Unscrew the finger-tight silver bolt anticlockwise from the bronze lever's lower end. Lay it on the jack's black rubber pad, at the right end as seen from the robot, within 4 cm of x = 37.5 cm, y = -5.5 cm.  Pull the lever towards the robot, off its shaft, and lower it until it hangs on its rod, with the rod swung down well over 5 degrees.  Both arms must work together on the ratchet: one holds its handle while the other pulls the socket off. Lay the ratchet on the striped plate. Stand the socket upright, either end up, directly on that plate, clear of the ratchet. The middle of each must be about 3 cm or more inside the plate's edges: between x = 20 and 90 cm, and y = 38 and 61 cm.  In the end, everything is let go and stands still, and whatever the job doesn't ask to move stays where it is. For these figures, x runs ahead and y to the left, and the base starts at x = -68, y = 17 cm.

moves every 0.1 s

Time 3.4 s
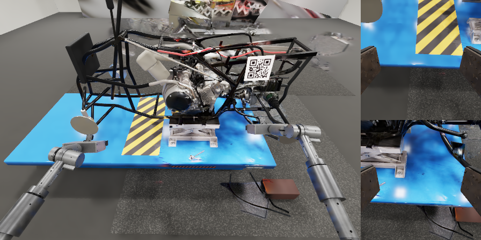C542 R600664417498568574600500503078e609625270 L393674396501568573600496501078e388627249 E500543

R500495496502500499472 L505500493500502500468
R500489492504500498472 L507498487501504501468
R500481485506499496489 L514499473501506501486
R499475480508498495500 L521499463500509501500
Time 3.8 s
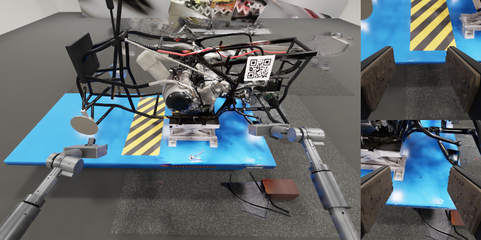C542 R599658412500562578600495505051e609626263 L400674388507568573600496494047e388626241 E500543

R499466474511498493500 L526500454500511501500
R499461468513498491500 L529501447500512501500
R498459465513498491500 L531501444500513501500
R498459465513498491500 L531501444500513501500
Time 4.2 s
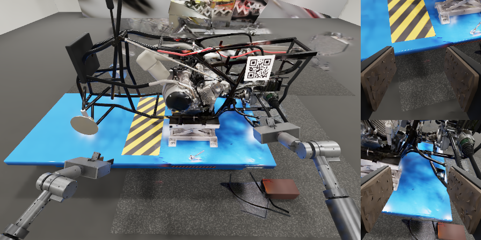C542 R598640399504545589598480506050e610627244 L415673367521568571597497475046e386622223 E500543

R499458466514497491500 L531501444500513501500
R499458465514497491500 L532501444500513500500
R499460465513498491500 L532501445501513501500
R498459465513498491500 L532501445501513501500
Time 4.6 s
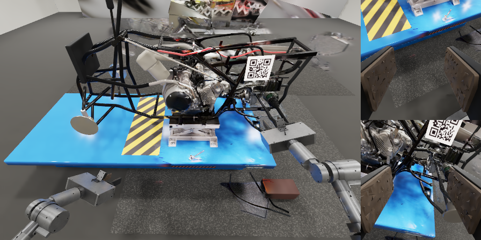C542 R597621385504525597594465505050e611622223 L431673344534567566590498456046e381613206 E500543

R498459465513497491500 L531501445500513501500
R499459466513497491500 L532501444500513501500
R500467471511498492500 L528502450500511501500
R500473476509499493500 L526501456500511501500
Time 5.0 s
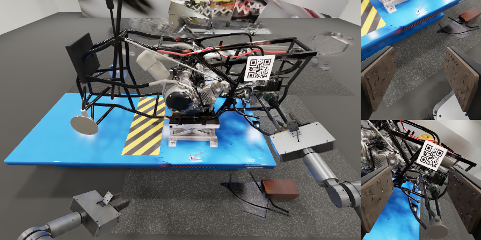C542 R595604372502506600588453501050e611615207 L445674322545567559580498440046e377604195 E500543

R500479483506499496500 L516500469500508501500
R500487488504499498500 L510500480500505501500
R501494494 L504500491
R501499499
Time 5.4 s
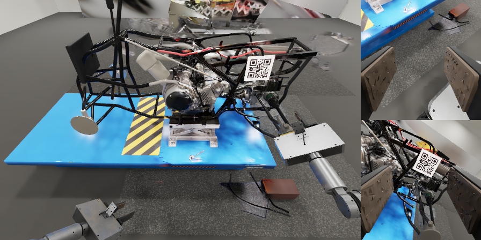C542 R595600367501501600587450499050e611612202 L450674314549567555576498435046e374601192 E500543

L498499501
L498499501
L498499501
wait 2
R500507500e500507500 L499507500e500506499
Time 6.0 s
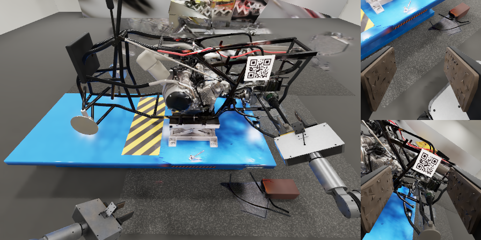C542 R595600367501501600587450499050e611612202 L450674314549567556576499435046e374601192 E500543

R500514500e500514500 L500514500e500513499
R500517500e500518500 L500517500e500517500
R500517500e500518500 L500517500e500518500
R501518500e500518500 L500517500e500517500
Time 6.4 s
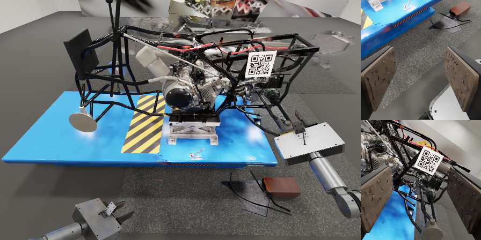C542 R595599367501500600587450499050e611612202 L450673315549567556576499435046e374601192 E500543

R501518500e500517500 L500518500e500517500
R500517500e500518500 L500518500e500517500
R500517500e500518500 L500518500e500518500
R500518500e500518500 L500518500e500518500
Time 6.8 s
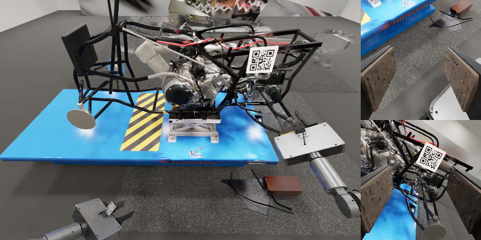C542 R595599367501500600587450499050e611612202 L450673315549567556576499435046e374601192 E500543

R500518500e501518500 L500517500e500517500
R500517500e500518500 L500517500e500517500
R500517500e500518500 L500518500e500517500
R500518500e500518500 L500518500e500518500
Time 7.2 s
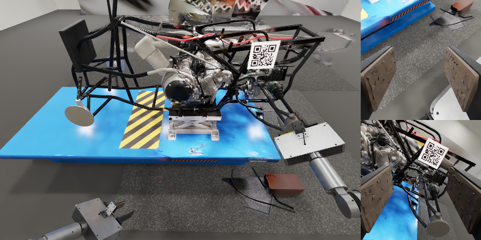C542 R595600367501500600587450499050e611612202 L450673315549567556576499435046e374601192 E500543

R500518500e500518500 L500518500e500517500
R500517500e500517500 L500518500e500517500
R500517500e500518500 L500517500e500517500
R500518500e500518500 L500517500e499518500
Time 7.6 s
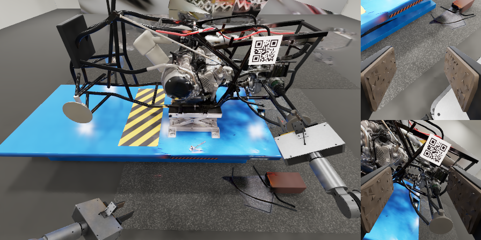C542 R595600367501500600587450499050e611612202 L450673315549567556576499435046e374601192 E500543

R500518500e500518500 L500518500e500518500
R500518500e500518500 L500518500e500517500
R501518500e500518500 L500518500e500517500
R501518500e500518500 L500517500e500517500
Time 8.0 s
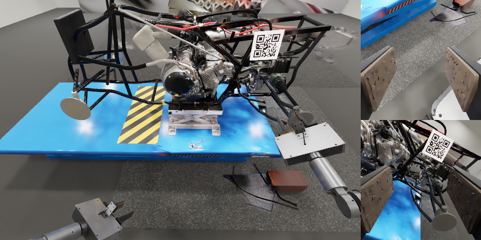C542 R595599367501500600587450499050e611612202 L450673315549567556576499435046e374601192 E500543

R500517500e500518500 L500517500e500517500
R500517500e500518500 L500518500e500518500
R500517500e500518500 L500518500e500518500
R500518500e500517500 L500518500e500517500
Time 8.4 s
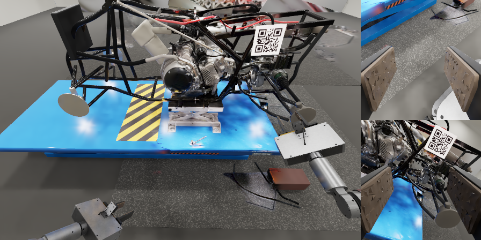C542 R595599367501500600587450499050e611612202 L450673315549567556576499435046e374601192 E500543

R500518500e500517500 L500518500e500517500
R500518500e501518500 L500518500e500518500
R500517500e501518500 L500518500e500518500
R500511500e500512500 L500511500e500511500
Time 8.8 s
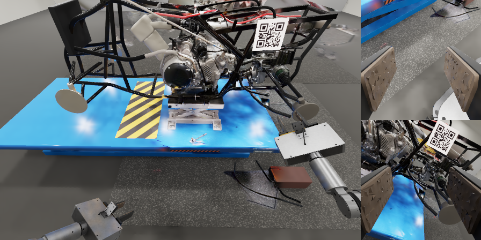C542 R596600367501501600587450499050e611611202 L450673314549567556576499435046e374601192 E500543

R500506500e500506500 L500505500e500505500
R500503500e500504500 L500503500e500503500
R500503500e500505500 L500503500e500504499
R500503500e500506500 L500503500e500505499
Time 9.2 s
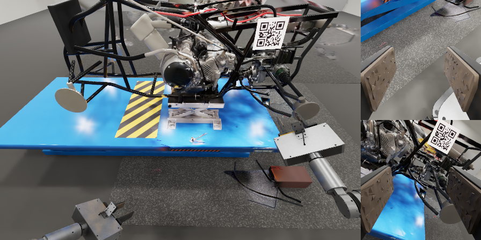C542 R595600367501501600587450499050e611611202 L450674314549567556576499435046e374601192 E500543

R500503500e500504500 L500504500e499504500
R500502500e500503500 L500502500e499503500
R500502500e500504500 L500502500e500504499
R500503500e500505500 L500503500e500505499
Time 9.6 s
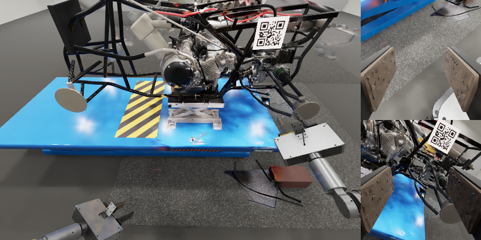C542 R595600367501500600587450499050e611611202 L450674314549567556576499435046e374601192 E500543

R500503500e500507500 L500503500e500506499
R501503500e500505500 L500504500e500504499
R500503500e500504500 L500503500e499503500
R500503500e500505500 L500503500e499504499
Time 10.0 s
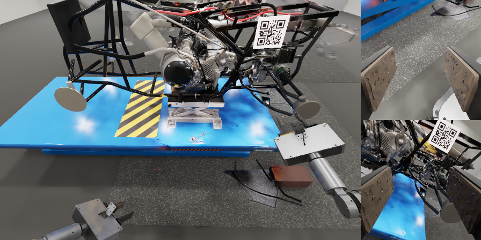C542 R595600367501500600587450499050e611611202 L450674314549567556576499435046e374601192 E500543

R500502500e500506500 L500503500e500505499
R500503500e500504500 L500503500e500504499
R500503500e500503500 L500503500e499503500
R500503500e500504500 L500503500e499504500
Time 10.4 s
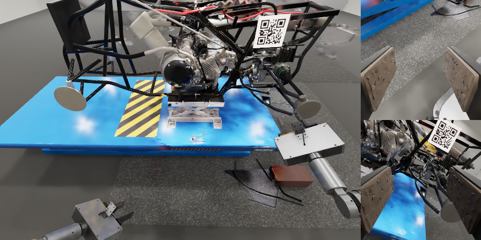C542 R595600367501500600587450499050e611612202 L450674314549567556576499435046e374601192 E500543

R500503500e500506500 L500502500e500505499
R500501500e500506500 Le500504499
R500501500e500502500 L500502500e500502499
Re500500500 Le500500500
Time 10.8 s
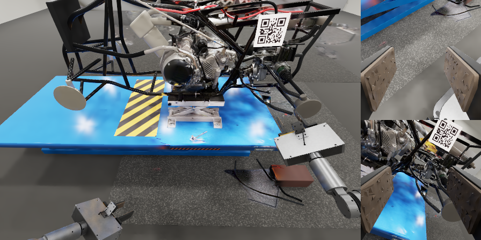C542 R595600367501501600587450499050e611612202 L450673315549567556576499435046e374601192 E500543

Re500500499 Le500500500
Re500500500 Le500500499
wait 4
B505501500
B509503500
B514504501
B517506500
B518506500
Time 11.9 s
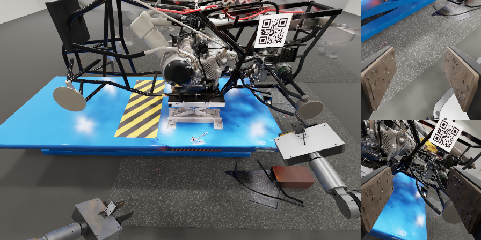C542 R595600367501501600587450499050e611612202 L450673315549567556576499435046e374601192 E500543

B518506500
B518506500
B518506500
B518506500
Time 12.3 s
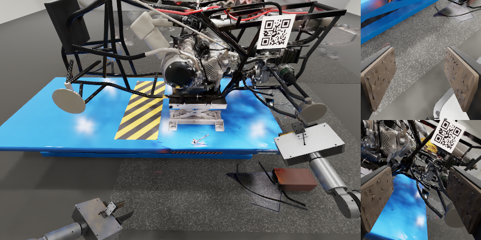C542 R595600367501501600587450499050e611612202 L450673315549567556576499435046e374601192 E500543

B518506500
B517506500
B517506500
B517506500
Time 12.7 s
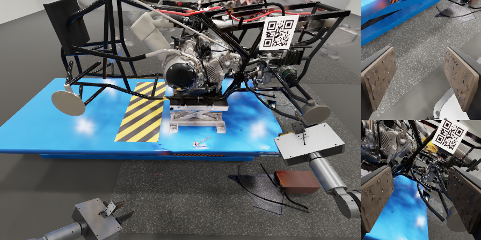C542 R595600367501501600587450499050e611612202 L450673315549567556576499435046e374601192 E500543

B518506500
B518506500
B518506500
B518506500
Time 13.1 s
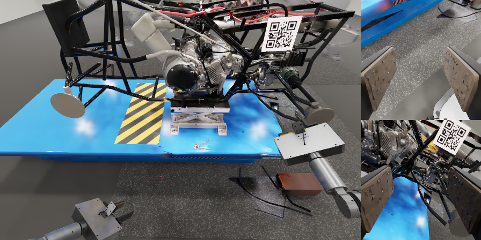C542 R595600367501501600587450499050e611612202 L450673315549567556576499435046e374601192 E500543

B518506500
B518506500
B518506500
B518506500
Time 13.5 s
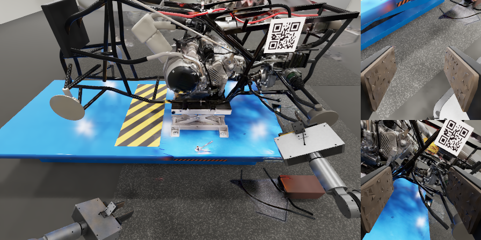C542 R595600367501501600587450499050e611612202 L450673315549567556576499435046e374601192 E500543

B518506500
B518506500
B517506500
B517506500
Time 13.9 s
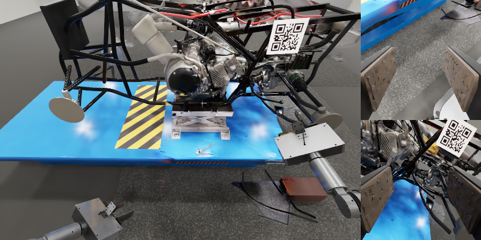C542 R595600367501501600587450499050e611612202 L450673315549567556576499435046e374601192 E500543

B517506500
B518506500
B518506500
B518506500
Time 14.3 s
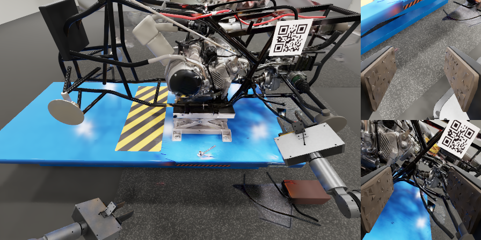C542 R595600367501501600587450499050e611612202 L450673315549567556576499435046e374601192 E500543

B518506500
B518506500
B518506500
B518506500
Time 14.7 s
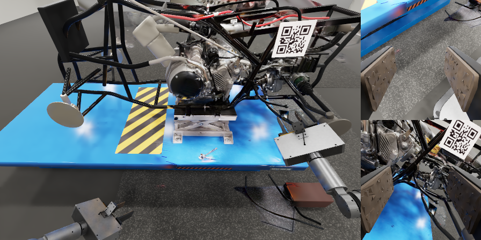C542 R595600367501501600587450499050e611612202 L450673315549567556576499435046e374601192 E500543

B518506500
B517506500
B517506500
B517506500
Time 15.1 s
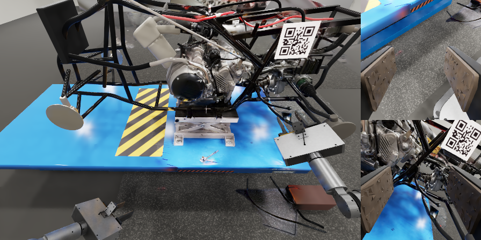C542 R595600367501501600587450499050e611612202 L450673315549567556576499435046e374601192 E500543

B518505500
B518505500
B518506500
B518506500
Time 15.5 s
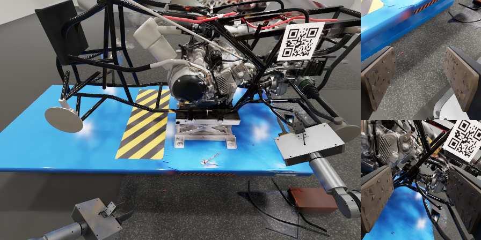C542 R595600367501501600587450499050e611612202 L450673315549567556576499435046e374601192 E500543

B518506500
B518506500
B518506500
B518506500
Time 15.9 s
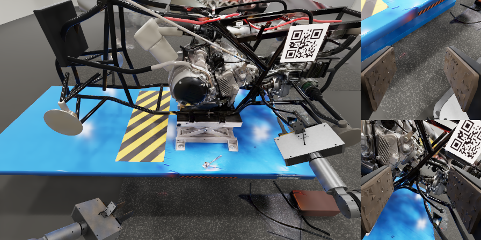C542 R595600367501501600587450499050e611612202 L450673315549567556576499435046e374601192 E500543

B518506500
B518506500
B517506500
B517506500
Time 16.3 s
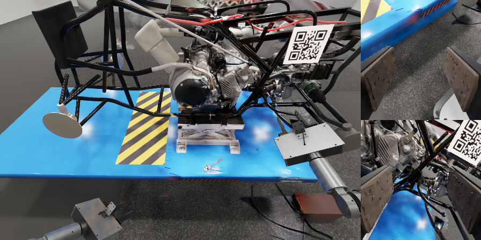C542 R595600367501501600587450499050e611612202 L450673315549567556576499435046e374601192 E500543

B517506500
B518506500
B518506500
B518506500
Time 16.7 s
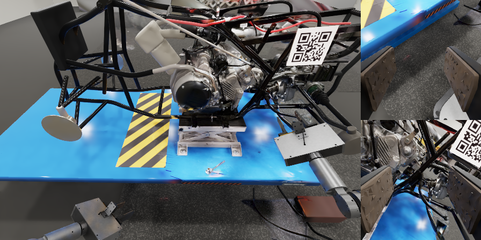C542 R595600367501501600587450499050e611612202 L450673315549567556576499435046e374601192 E500543

B518506500
B518506500
B518506500
B518506500
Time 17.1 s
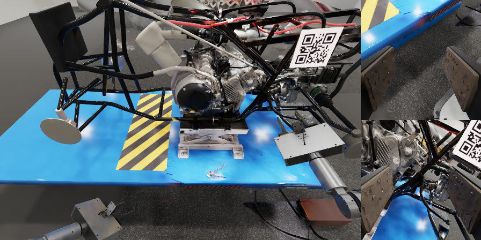C542 R595600367501501600587450499050e611612202 L450673315549567556576499435046e374601192 E500543

B517506500
B517506500
B517506500
B518506500
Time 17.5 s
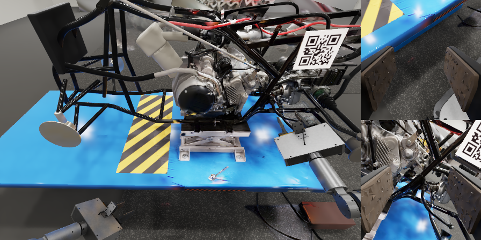C542 R595600367501501600587450499050e611612202 L450673315549567556576499435046e374601192 E500543

B518506500
B518506500
B518506500
B518506500
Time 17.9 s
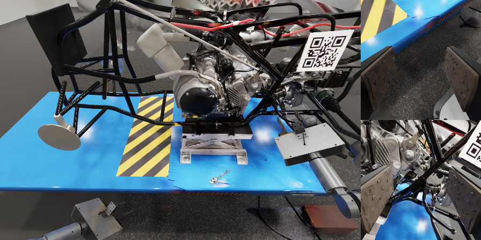C542 R595600367501501600587450499050e611612202 L450673315549567556576499435046e374601192 E500543

B518506500
B518506500
B518506500
B518506500
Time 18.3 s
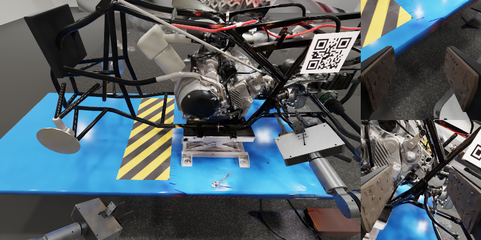C542 R595600367501501600587450499050e611612202 L450673315549567556576499435046e374601192 E500543

B518506500
B517506500
B517506500
B517506500
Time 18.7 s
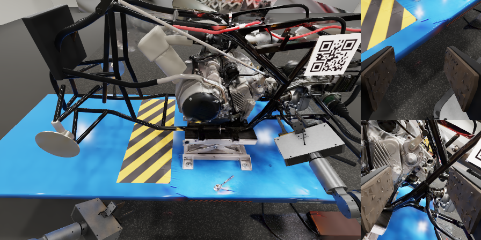C542 R595600367501501600587450499050e611612202 L450673315549567556576499435046e374601192 E500543

B518506500
B518506500
B518506500
B518506500
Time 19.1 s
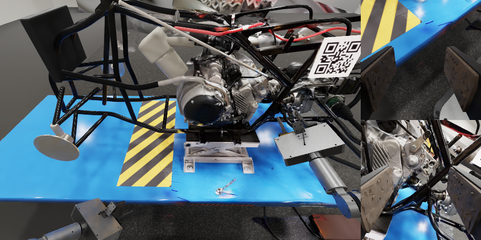C542 R595600367501501600587450499050e611612202 L450673315549567556576499435046e374601192 E500543

B518506500
B518506500
B518506500
B517506500
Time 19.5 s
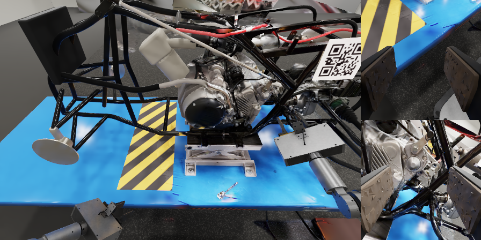C542 R595600367501501600587450499050e611612202 L450673315549567556576499435046e374601192 E500543

B517506500
B517505500
B518505500
B518506500
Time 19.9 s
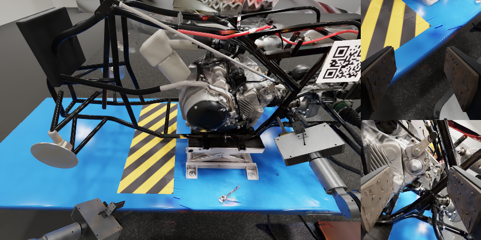C542 R595600367501501600587450499050e611612202 L450673315549567556576499435046e374601192 E500543

B518506500
B518506500
B518506500
B518506500
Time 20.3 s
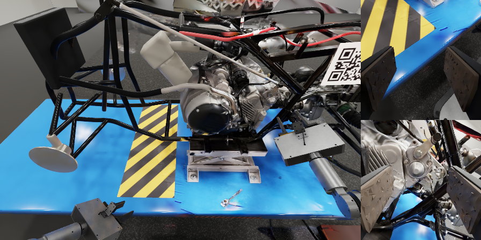C542 R595600367501501600587450499050e611612202 L450673315549567556576499435046e374601192 E500543

B518506500
B518506500
B518506500
B518506500
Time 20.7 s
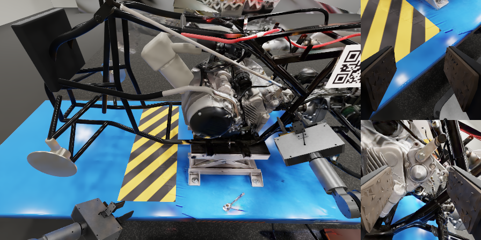C542 R595600367501501600587450499050e611612202 L450673315549567556576499435046e374601192 E500543

B517506500
B517506500
B517506500
B518506500
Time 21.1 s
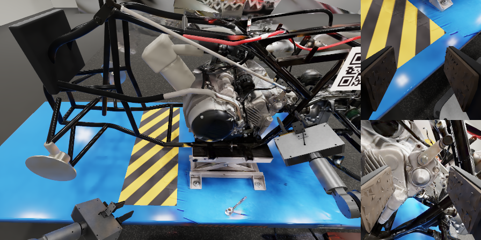C542 R595600367501501600587450499050e611612202 L450673315549567556576499435046e374601192 E500543

B518506500
B513505500
B508503500
hold
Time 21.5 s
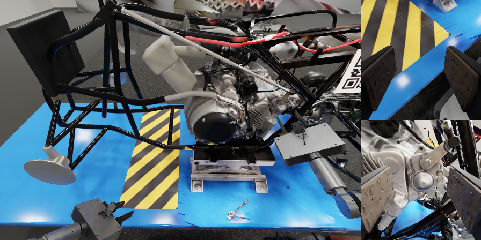C542 R595600367501501600587450499050e611612202 L450673315549567556576499435046e374601192 E500543

hold
hold
hold
R502500506500500499476
R504500512500500499476
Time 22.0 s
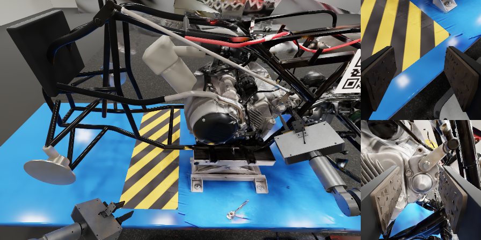C542 R596599369501500600586450499031e612613204 L450673315549567556576499435046e374601192 E500543

R506498524500500500492
R508497534
R505496531
R503497524
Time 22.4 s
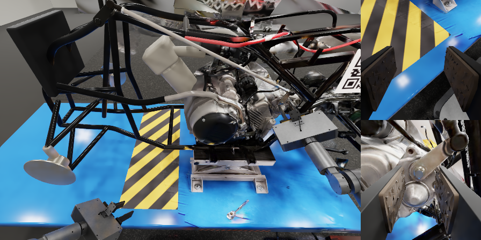C542 R598599381501501600586450499027e617619217 L450673315549567556576499435046e374601192 E500543

R501498517
R500499513
R500500507
hold
